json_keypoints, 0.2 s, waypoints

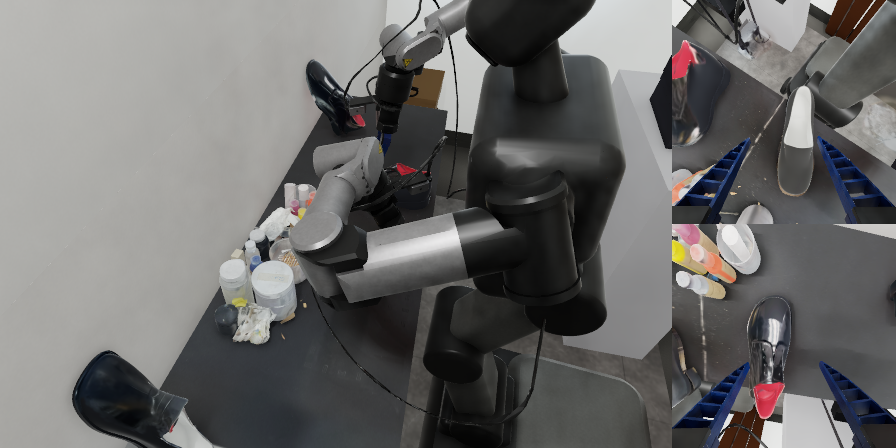R 307 -359 147, 13 6 -99, 22 -97 -3, 102. L 199 -68 144, -36 -30 -88, -62 79 -1, 96. Camera 122 687 922, 20 -67 -71, -96 -29 0
{"right": {"points": [291.1, -366.5, 266.1, 293.3, -299.8, 149.3, 320.2, -418.2, 145.4]}, "left": {"points": [242.7, -32.3, 250.1, 163.3, -22.7, 143.5, 235.1, -113.9, 144.9]}}

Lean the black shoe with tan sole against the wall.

{"right": {"points": [288.1, -352.3, 264.0, 288.3, -287.0, 146.4, 315.2, -405.5, 143.5]}, "left": {"points": [241.6, -21.9, 250.9, 163.3, -4.4, 143.0, 234.4, -103.0, 143.8]}}
